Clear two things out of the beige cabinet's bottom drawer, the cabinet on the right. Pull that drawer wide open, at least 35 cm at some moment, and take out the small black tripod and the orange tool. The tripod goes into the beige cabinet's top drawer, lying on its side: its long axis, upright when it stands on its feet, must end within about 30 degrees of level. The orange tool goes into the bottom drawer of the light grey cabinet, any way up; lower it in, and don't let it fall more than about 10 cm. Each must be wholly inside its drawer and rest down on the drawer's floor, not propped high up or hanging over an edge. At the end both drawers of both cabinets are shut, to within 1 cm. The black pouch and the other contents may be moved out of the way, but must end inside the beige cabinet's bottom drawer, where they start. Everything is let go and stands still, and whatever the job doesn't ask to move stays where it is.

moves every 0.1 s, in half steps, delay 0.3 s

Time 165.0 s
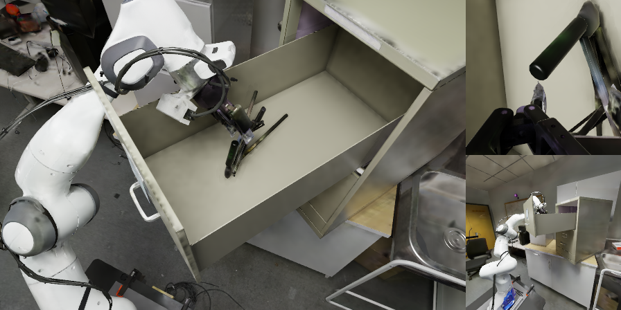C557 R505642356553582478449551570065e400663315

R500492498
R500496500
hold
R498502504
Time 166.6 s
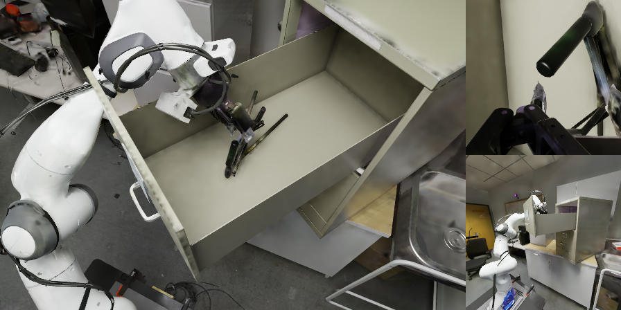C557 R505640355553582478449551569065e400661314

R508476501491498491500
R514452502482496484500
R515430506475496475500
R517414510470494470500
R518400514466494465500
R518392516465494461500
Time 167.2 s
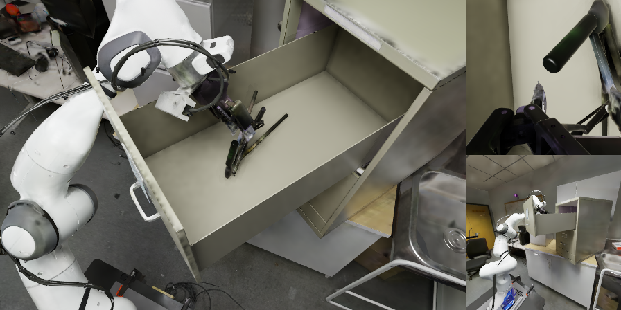C557 R506636355557578476451556567065e401661314

R509378523467494456500
R498368530470494452500
R472366545476490451500
R450366558482488451500
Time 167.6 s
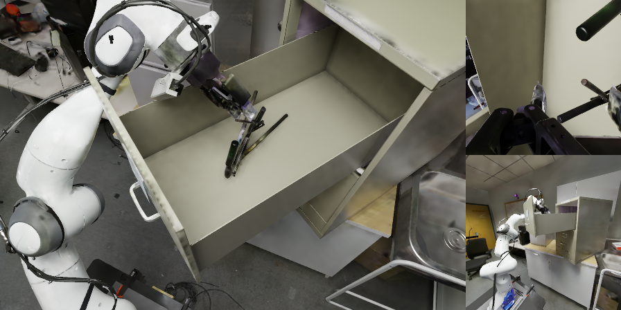C557 R507624357570565469460570558065e403662315

R427380569492484455500
R410392575499482458500
R407416565506484467500
R409436553511486475500
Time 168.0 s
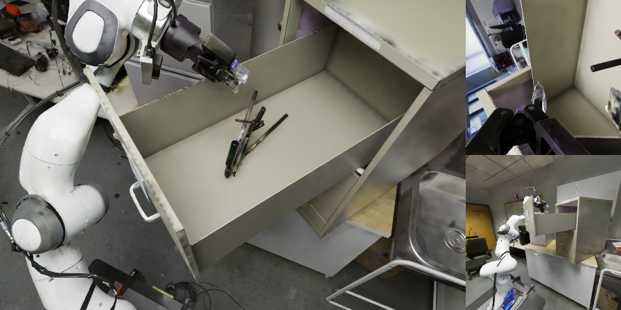C557 R503605364585543470476583550065e404664317

R418448542512486481500
R444464529510490487500
R443468521513490490500
R436470514517490492500
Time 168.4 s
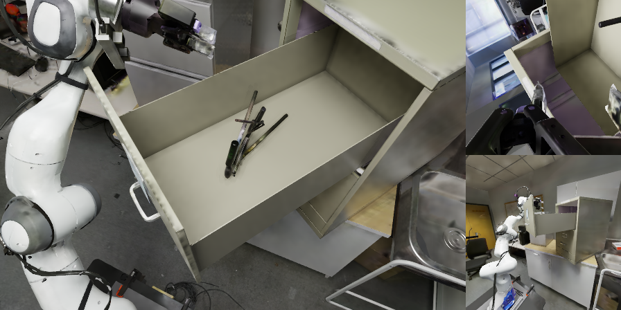C557 R487591375594528481486584552065e398664316

R424468513521488495500
R438480510516490498500
R435484504520488503500
R434486496524488505500
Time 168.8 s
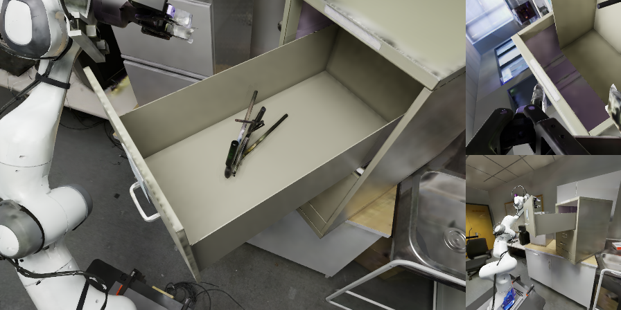C557 R479586377596523486488582556065e394663315

R425484488527486507500
R437492490523488509500
R434496482525486513489
R433500473526486515489
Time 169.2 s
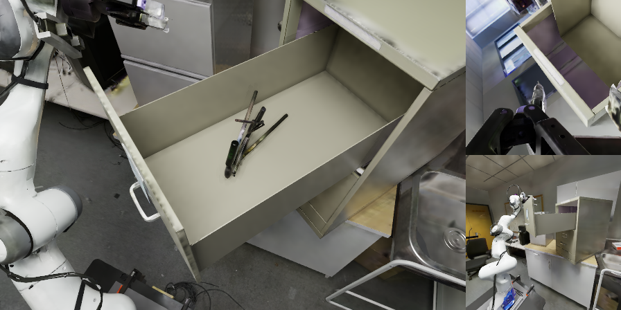C557 R466580377598521494488575565065e388662311

R426500466530484518491
R441504472522486517500
R440510466524484519490
R441514460526484521490
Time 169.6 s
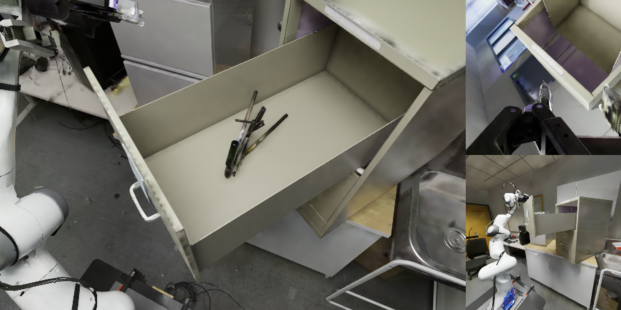C557 R457577374597523501483567572054e382661308

R436516452527484522489
R429524443529484524487
R427534438529484526489
R427542436527484526489
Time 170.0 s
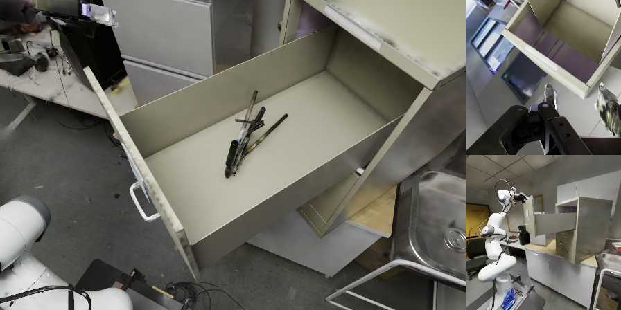C557 R446575366595528513473554580043e374660300

R447540457520488519500
R452554462518490520489
R454566462517492522489
R449576453519492525491
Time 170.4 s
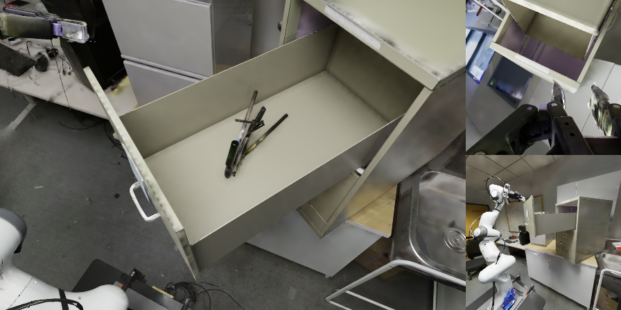C557 R438576357591534523463541583032e366661292

R456564462514492520500
R462578467511492522489
R469592474511494524489
R473606476511494526489
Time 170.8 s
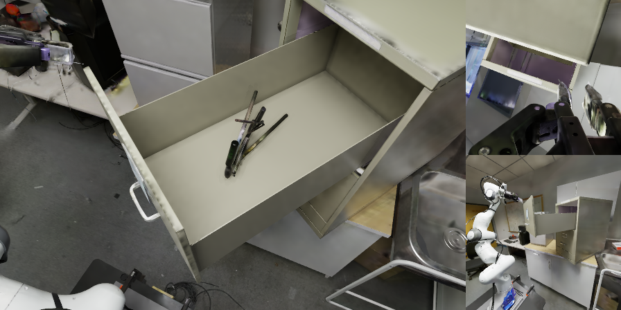C557 R432582351587540530456530585021e357664286

R478588483509496521500
R482592486507496521490
R486598486507496523489
R489608489505496525490
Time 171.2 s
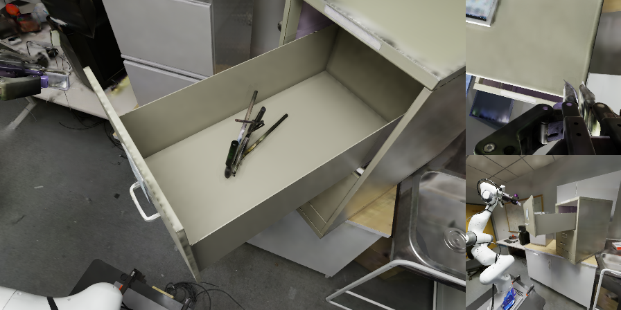C557 R429593346581547535451520585011e349670281

R489592491505496521500
R489592491503498521500
R489596493503498521500
R491606493503498523500
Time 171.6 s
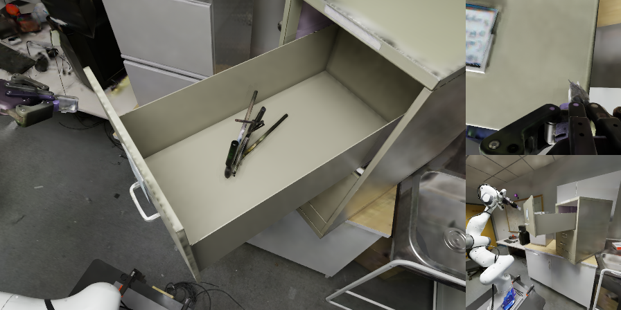C557 R429604344576554536450514585000e345675279

R491588495502498518500
R491590493502498518500
R489594495501498520500
R491604495499500522500
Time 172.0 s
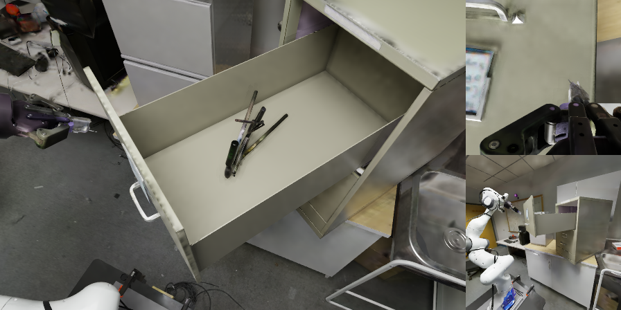C557 R430618341570561536449508586000e341680277

R488586497500500518500
R488586498500500516500
R486584502500500514500
R486584502500500514500
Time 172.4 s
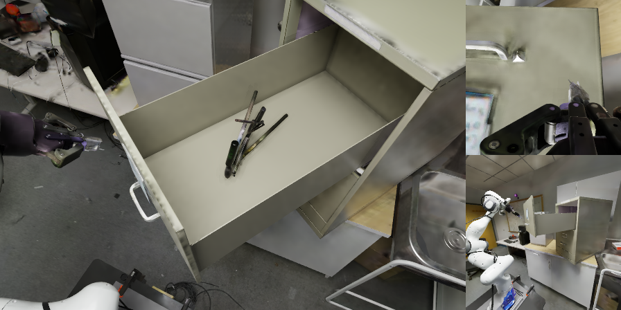C557 R431630339565568534450505587000e338685276

R485576504500502514500
R485566504500500512500
R485554506501500510500e487524490
R485544508501500508500e490520487
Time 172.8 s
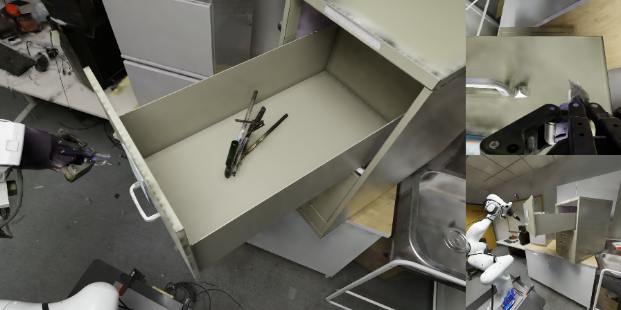C557 R432640338562572532452503587000e336689276

R483536510501498508500
R485530506
R487526504
R489524505499500504500
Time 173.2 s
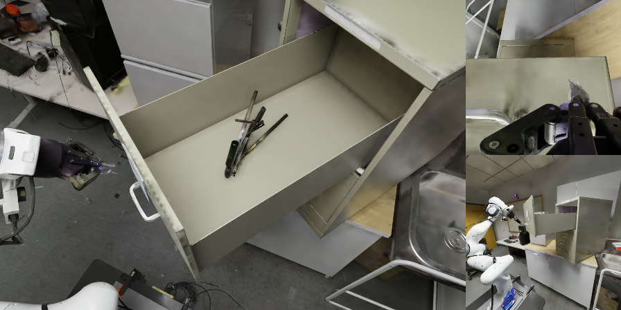C557 R432647337559575531453501588000e334692275

R491524505
R491520507e496508487
R491514507e496506487
R489508507
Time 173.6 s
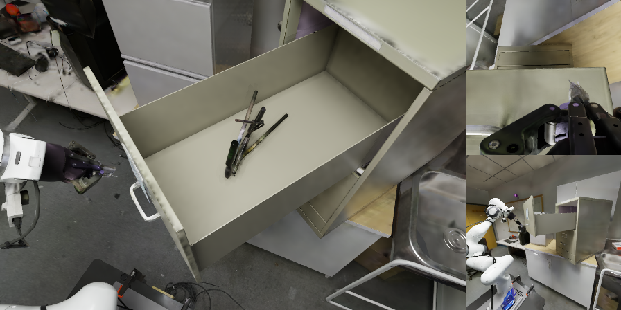C557 R431651337557576531453500588000e333693273

R491502505
R494500503
R496500503
R498500504
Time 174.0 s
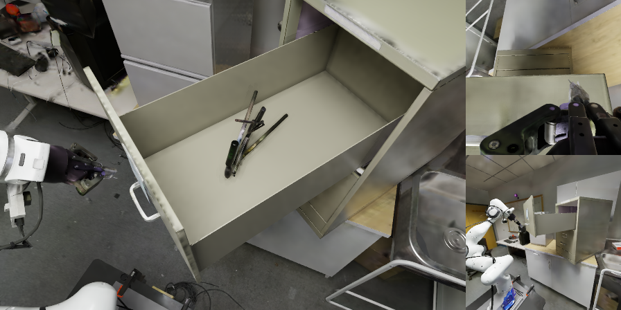C557 R430652337556577531453500588000e333693272

hold
hold
hold
hold
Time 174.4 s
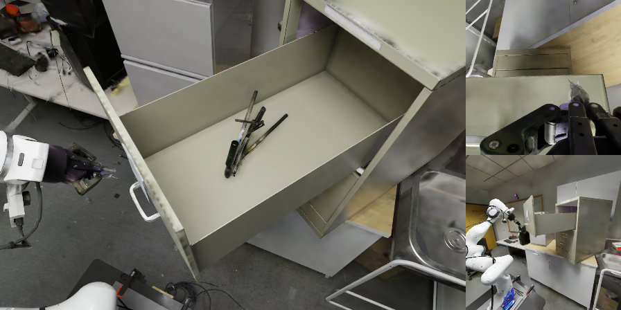C557 R430652338556577531452500588000e333693272

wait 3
R514504500
R524510501
R534514504
R537516507
R537512511
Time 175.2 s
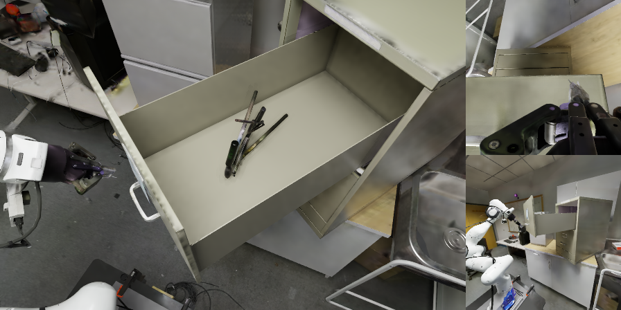C557 R431653338557576531453500588000e333694272

R535508512e508482499
R530502516e510476499
R528500518
R528498520
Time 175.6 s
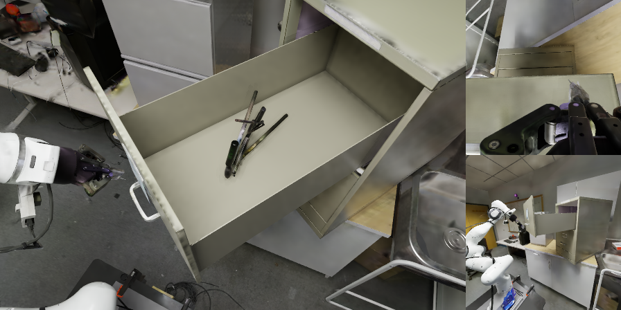C557 R435655338558576530454500589000e333694272

R526498519
R531498522
R535496527
R550496535
